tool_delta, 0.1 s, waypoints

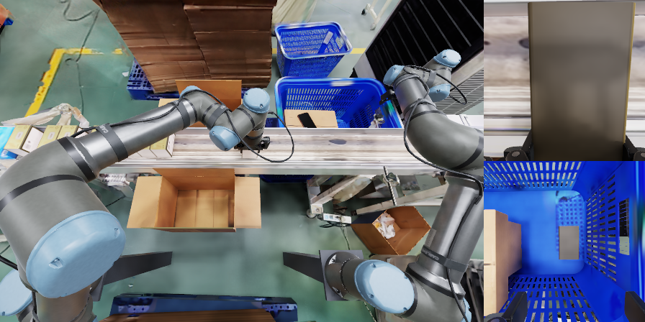R 791 829 689, 0 99 13, 100 0 0, 88. L 42 736 361, 0 100 0, 100 0 0, 68. Camera 816, 1 92 39, 100 -1 0

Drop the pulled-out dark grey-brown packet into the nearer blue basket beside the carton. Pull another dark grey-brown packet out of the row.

R501500499499500500500 L499499516500500500478
